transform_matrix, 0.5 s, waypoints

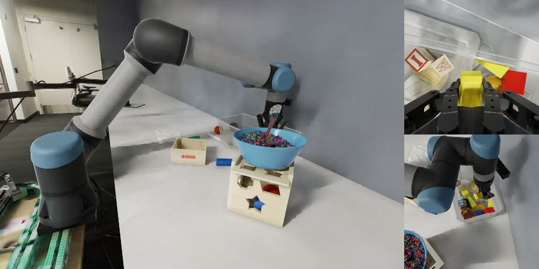R 771 -7 90, 5 6 -100, 39 -92 -4, 28. Camera 124 -618 355, 43 85 -32, 90 -44 5
matrix: 0.918 0.394 0.048 0.771 0.391 -0.918 0.064 -0.007 0.069 -0.040 -0.997 0.090; gripper: 0.028

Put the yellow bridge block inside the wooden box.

matrix: 0.917 0.395 0.056 0.771 0.391 -0.918 0.061 -0.009 0.075 -0.034 -0.997 0.109; gripper: 0.000
